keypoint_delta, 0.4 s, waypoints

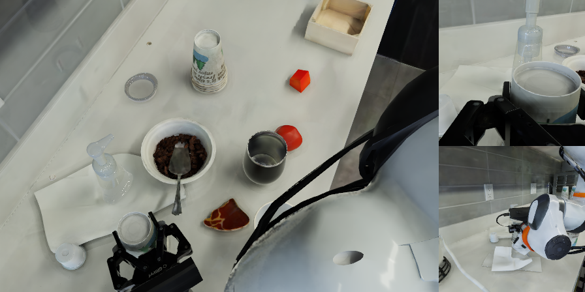R -155 693 201, -50 19 84, 86 0 51, 66. Camera 789, 0 88 47, 100 0 0

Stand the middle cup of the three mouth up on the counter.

R505434505503504500495504496
